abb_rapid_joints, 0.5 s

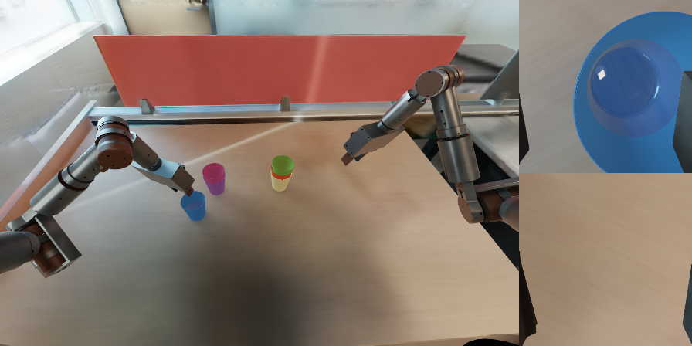R joints -45 60 83 -95 49 119 5, 661 -311 193, 19 23 -95, 46 -88 -12, 43. L joints -123 -74 132 -117 -35 108 -43, 592 223 123, 20 -23 -95, -45 -88 12, 44. Torso joints 465. Base. Head 0 47. Camera 153 1 678, 67 -3 -74, -2 -100 2
T_ROB_R: MoveAbsJ [-44.8,59.6,82.8,-95.4,49.4,118.6,4.7], vmax, fine, tool0;
T_ROB_R: g_MoveTo 43.3;
T_ROB_L: MoveAbsJ [-123.0,-74.2,132.1,-116.8,-34.9,107.7,-43.0], vmax, fine, tool0;
T_ROB_L: g_MoveTo 44.3;
Set_torso [464.8];
Set_base [0.0,0.0,0.0];
Set_head [0.0,47.0];

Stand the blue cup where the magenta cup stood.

T_ROB_R: g_MoveTo 43.9;
T_ROB_L: MoveAbsJ [-118.3,-73.4,133.2,-114.3,-31.1,102.1,-40.6], vmax, fine, tool0;
T_ROB_L: g_MoveTo 43.7;
